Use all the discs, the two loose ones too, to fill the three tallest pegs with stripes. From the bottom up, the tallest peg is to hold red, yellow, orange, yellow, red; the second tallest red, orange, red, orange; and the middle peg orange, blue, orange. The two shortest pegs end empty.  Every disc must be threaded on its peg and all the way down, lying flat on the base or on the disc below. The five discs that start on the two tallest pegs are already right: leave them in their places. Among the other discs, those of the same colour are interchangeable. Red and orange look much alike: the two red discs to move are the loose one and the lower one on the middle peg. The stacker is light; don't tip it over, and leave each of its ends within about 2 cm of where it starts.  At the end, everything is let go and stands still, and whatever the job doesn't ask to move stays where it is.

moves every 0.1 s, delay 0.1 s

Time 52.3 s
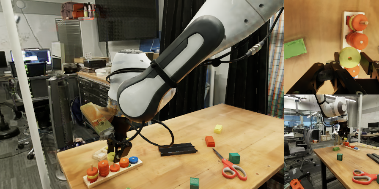C514 R471587389479597513443477579036e577472330

R465510501498502501490
R469510502498502500490
R473510503498503500490
R478509503498503500490
R481510505498503500490
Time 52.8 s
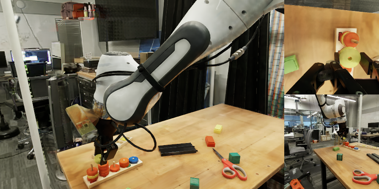C514 R462588388478597513443477579036e572475333

R484512506498503499490
R485514507498502499490
R485515506498502499490
R485515506498502500490
R487513505498503500490
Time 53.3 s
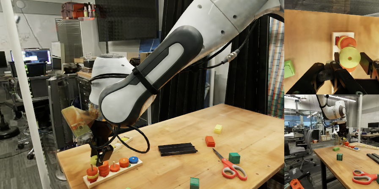C514 R459590389478597512443477579036e570477335

R489510505498503500490
R490508504498503500490
R491507504
R491507504
R492508503
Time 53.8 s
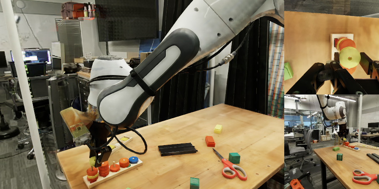C514 R458591389478597512444478579036e568478337

R493507503
R495506502
R497503502
hold
hold
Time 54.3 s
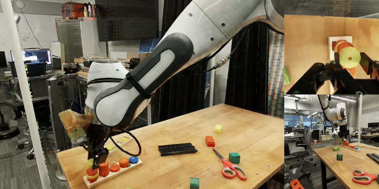C514 R456593390479597511445479581036e567479338

R501498499
R502498499
R502499499
R502499499
R502499499
R502499499
R502499499
R502499499
R502499499
R502499499
R502499499
R502499499
R502499499
R502499499
R502500499
R502500499
hold
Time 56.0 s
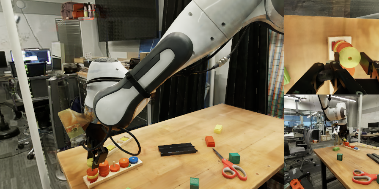C514 R456592390479597511445479580036e567479338

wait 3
R499502501
R498503501
R498503501
R497503502
R496503502
R495503502
R495503502
R494503503
R493503503
R493504503
R492504503
R491504504
R491504504
R491505505
R490506505
R490506505
R489507505
R489507504
R489507504
R489506505
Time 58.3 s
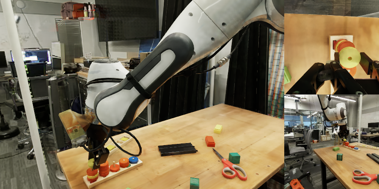C514 R457593390480597511445479581036e567480338

R489506505
R489505505
R491504504
R494503502
R497503500
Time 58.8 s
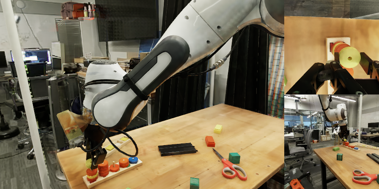C514 R454595391479597511445479581036e565481339

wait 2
R501498499
R501498499
R501498499
R501498499
R501498500
R502498500
R502499500
R502499500
R502499500
R502499500
R502499500
R502499499
R502499499
R502499499
R502499499
R502499499
R502500499
R502500499
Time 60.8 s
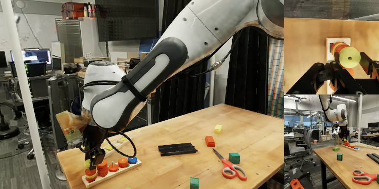C514 R454594391479597511445478580036e565481340

R502501499
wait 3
R500502500500500498490
R499504500499500497490
R498504501498500495490
R498504501496500493490
R496504502496500492490
R493504503495500492490
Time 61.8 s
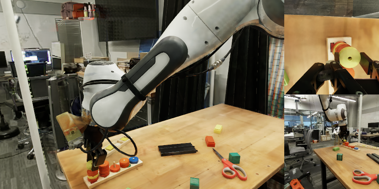C514 R456595391484598510444483581036e564482340

R491506503494500492490
R491508502494500492490
R491511502494500493490
R491514502494500493490
R490514502494500495490
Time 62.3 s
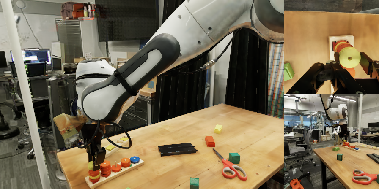C514 R457596390493600506443491582036e562484341

R491513501494500494490
R491512501494500494490
R491506500495500495490
R491502500496500497490
R491501500496500499490
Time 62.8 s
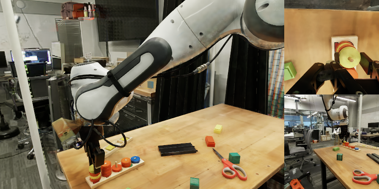C514 R458598390499600503443497582036e559486343

R492501500496500499490
R492502500496499499490
R492503500497499499490
R491503500497499500490
R491504500497499500490
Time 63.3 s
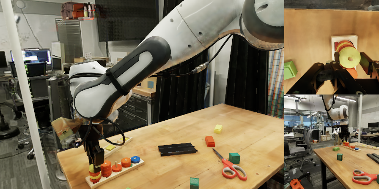C514 R458597390500600502444498583036e559487343

R492503501497499500490
R493503501
R495501501
R497500501
hold
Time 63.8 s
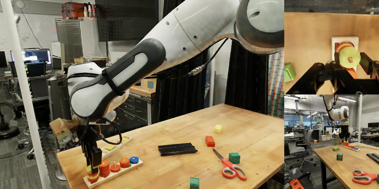C514 R455599390500600500443500582036e557489344

hold
R502499500
R502499499
R502499499
R502499499
R502499499
R502499499
R502499499
R502499499
R502499499
R502499499
R502499499
R502499500
R502499500
R502499499500500500524
R502500499500500500524
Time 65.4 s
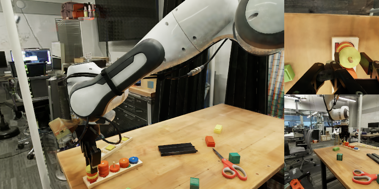C514 R455598390500600500443500582036e557489344

R502500499500500500524
R502500500500500500518
R501500500500500500510
hold
hold
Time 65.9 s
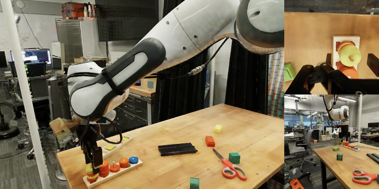C514 R456598390500600500443500582060e558488344

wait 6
R501493502
R503485503
R514484510
R525486516
R536492521
R543497524
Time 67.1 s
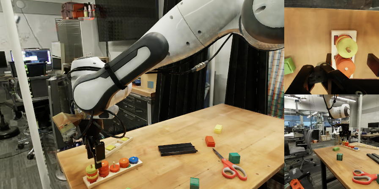C514 R460594394500600500443500582060e560486343

R537499520
R530504515
R523509511500498501500
R514516506
R507520503
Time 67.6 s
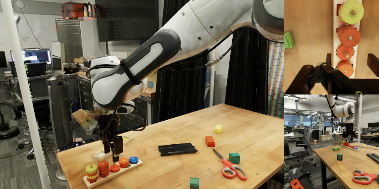C514 R472596401501600499443501582060e565483343

R503520501
R499519501
R497517502
R496516503
R495516504
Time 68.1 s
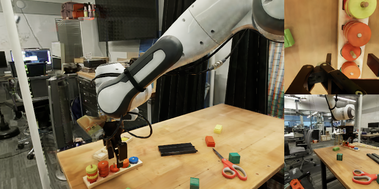C514 R474601400501600499443501582060e565483344

R495516504
R494516504
R494515504
R494512504
R494509504
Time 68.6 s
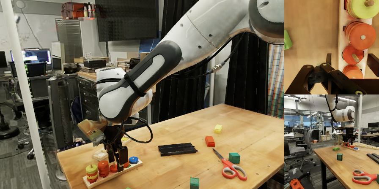C514 R474604400501600499443501582060e564484345

R494507504
R494506504
R495505504
R496504504
R496502503
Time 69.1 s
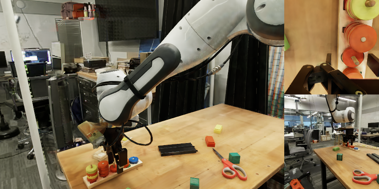C514 R473606401500600499442501581060e563485346

R496500503
R497498502
R498498501
hold
hold
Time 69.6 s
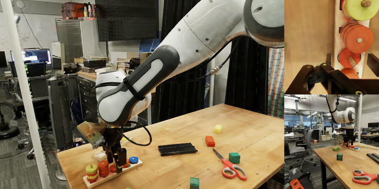C514 R472606401500600500442500581060e563486346

R501500498
R501500498
R501500498
R501500499
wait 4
R500500500500501500460
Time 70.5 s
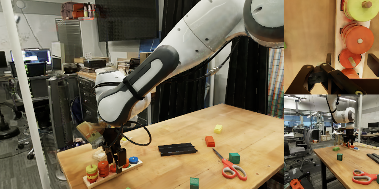C514 R472606401500600500442500581060e563486346

R500500500500501500460
R500500500500501500460
R500500500500501500460
R500500500500501500460
R501500500500500500465
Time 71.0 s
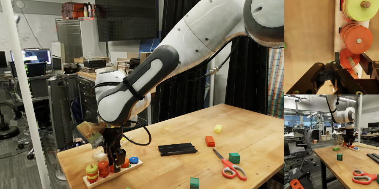C514 R472606401500600500442500581035e563486346

R500500500500500500465
R500500500500500500465
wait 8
R502499499
R503497499
R503494499500500499490
R503491499
R503486500
R502482500
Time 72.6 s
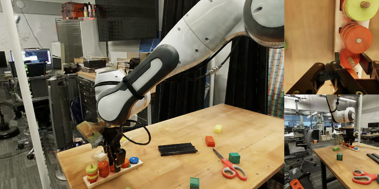C514 R472605401501600499442501581035e563486346

R503479500
R503477500
R503476499
R503476499
R503472498
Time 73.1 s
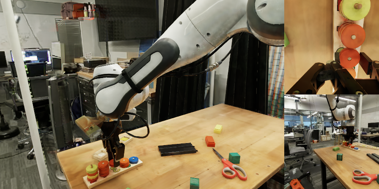C514 R472599402502600500442501582035e564484345

R503467497
R497470490501500505490
R491474484503500509490
R483483474506500515490
R481491468508500518490
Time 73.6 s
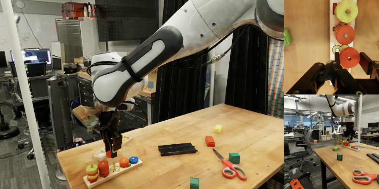C514 R467590401496600504442494581035e566481342

R486496468507500516490
R492498470505501512490
R495497476504501508490
R496496481503501506490
R496496485503501505490
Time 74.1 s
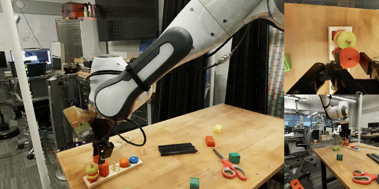C514 R460591392482598509443482580035e568479337

R499496489503501504490
R501498493502501503490
R501500497
R500502499
R499504500
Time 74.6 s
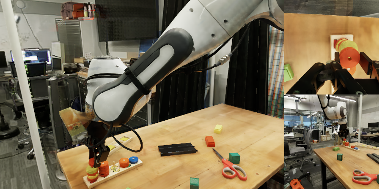C514 R458591389480598510444481581035e567479337

R497505500
R498505500
R498504501
R499502501
R499501502
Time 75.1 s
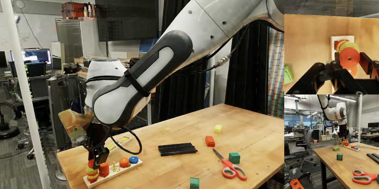C514 R457593389480598510444481581035e567479337

R499500502
R499500502
hold
hold
R502501499
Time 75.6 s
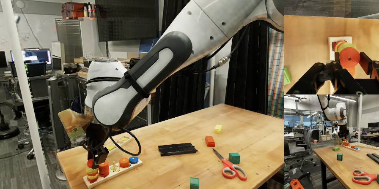C514 R456593390479597511445479580035e566479337

R502500499
R502499499
R502498500
R502498500
R502498500
R502498500
R501498500
R501498499
R502498499
R502499499
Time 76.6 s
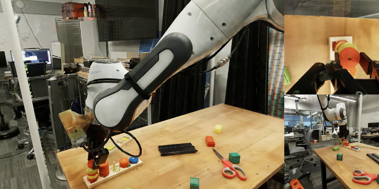C514 R457593390479597511445478580035e566479336

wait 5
R499501501
R498501501
R497502501
R497502501
R496502501
R496503502
R495503502
R495503502
R494503503
R493503503
R493503503
R492503504
R491504504
R491504504
R490504504
R489504505
R489505505
R488505505
R488506505
R488507505
R488507505
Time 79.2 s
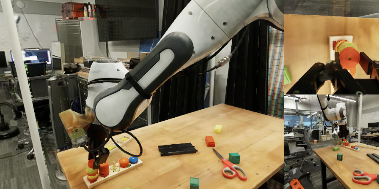C514 R457593390479597511445478580035e566479336

R488507505
R488507505
R489506505
R489505505
R489505505
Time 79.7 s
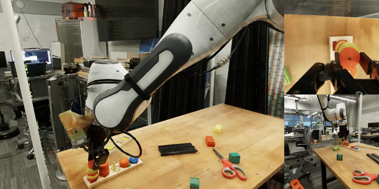C514 R457593390479597511445479581035e566479337

R489505505
R490505504
R493504503
R496505501
R499503500
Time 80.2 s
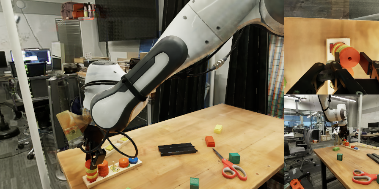C514 R454595391478597511445478580035e564481338

hold
R502501499
R503501498
R503500498
R503500498
R503500498
R503500498
R503500499
R502500499
R502500499
R502500499
R502500499
R502500499
R502500499
R502500499
R502500499
R501502500500500498490
R501503500499500497490
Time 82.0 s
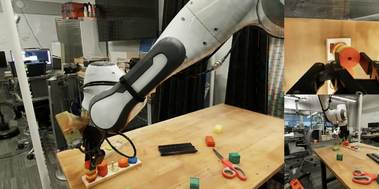C514 R454595391479597511445479580035e563481338

R500504500498500495490
R499505501497500494490
R497505502496500494490
R493506504496501494490
R492506504496501494490
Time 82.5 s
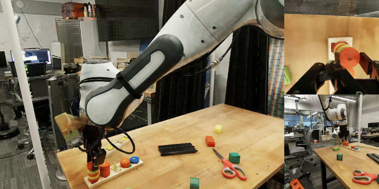C514 R456595390487599508443486581035e562482338

R492506504495501494490
R492505505495501494490
R491505505495501495490
R491505504495501495490
R491505504495501495490
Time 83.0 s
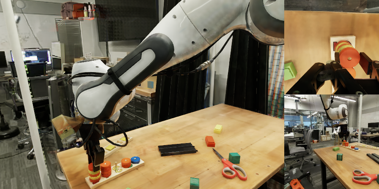C514 R457596390498600504443496582035e560485340

R491502504496500497490
R491499504497500499490
R491499504
R491499504
R490499504498500503490
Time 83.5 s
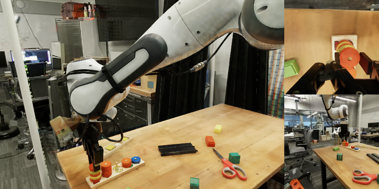C514 R458596390503600502444500583035e558487341

R490499504498500503490
R490499503498500503490
R492500503
R494500502
R496500501
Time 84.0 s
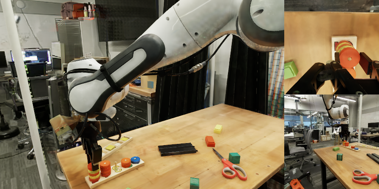C514 R456596391501600500444501583035e557487342

R498500500
hold
hold
hold
R500500499501500500525
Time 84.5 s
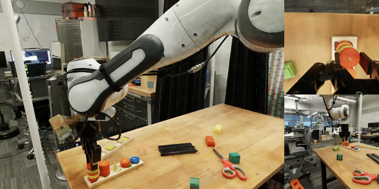C514 R456596391500600500444501583035e557488342

R500500499501500500525
R500500499501500500525
R500500499500500500518
R501500500500500500510
hold
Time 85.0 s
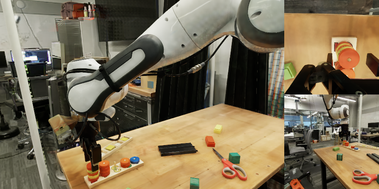C514 R455596391500600500444500583060e557488342

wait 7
R503492501
R506484503
R516483510
R526483516
R538487521
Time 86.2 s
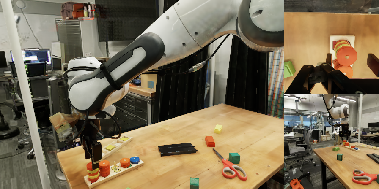C514 R456593393499600501444499583060e558487342

R547491522
R548493520
R548494519
R547494519500499500500
R540494514
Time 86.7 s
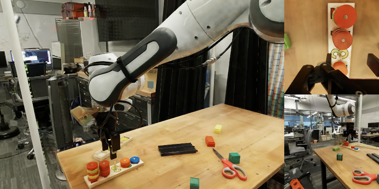C514 R471593404501600500444500583060e564483343

R533499510
R527503507
R519511502
R513515499
R508516497
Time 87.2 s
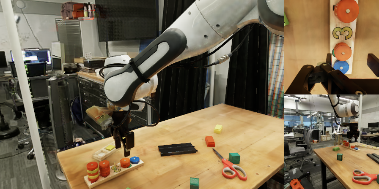C514 R480596408501600500444500583060e568481343

R504514497
R502512499
R501511500
R501511501
R501510501
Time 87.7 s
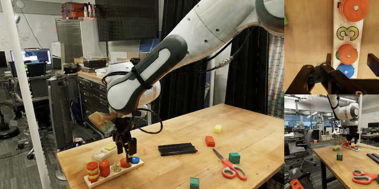C514 R481600407500600500444500583060e567482344

R501510501
R501509501
R500506501
R500503501
hold
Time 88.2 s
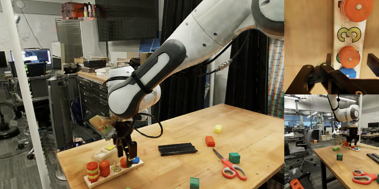C514 R481603407500600500444500583060e566483345

hold
hold
R501500501500499500460
R500500500500499500460
R500500500500499500460
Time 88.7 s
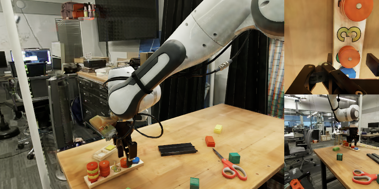C514 R481603408500600500443500582049e566483345

R500500499500499500460
R500500499500500500460
R500500499500500500465
R500500499500500500465
R500500499500500500465
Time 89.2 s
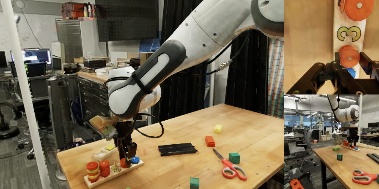C514 R481603408500600500442500582035e567483344

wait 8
R500499499
R499497499
R499494499
R499491500
R499486500
R499482501
R499478501
R500476501
R500473499
R499471497
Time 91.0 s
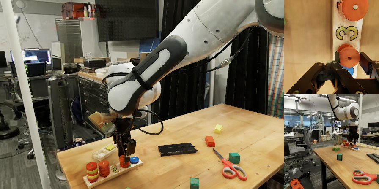C514 R480598408499600501443499582035e568481342

R496475491503500504490
R493480484507500509490
R492488479510500514490
R495494475510501515490
R500497478508502511490
